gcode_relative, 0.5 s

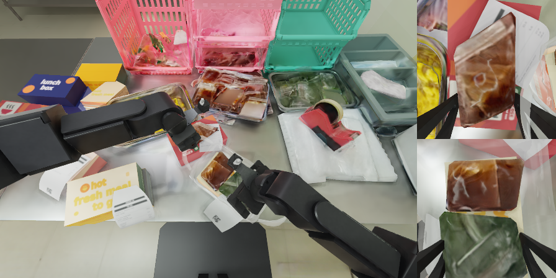R 337 -66 64, 29 36 -89, 76 -65 -1, 91. L 489 92 79, 12 -21 -97, -83 -56 2, 73. Base. Camera 218 23 549, 49 0 -87, 1 -100 0

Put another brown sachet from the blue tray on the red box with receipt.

T1 G91 G1 X0.7 Y-0.3 Z1.3 A-0.2 B-0.1 C0.0 S100.0
T2 G91 G1 X-0.4 Y-1.3 Z1.9 A-0.2 B0.0 C-0.1 S86.1
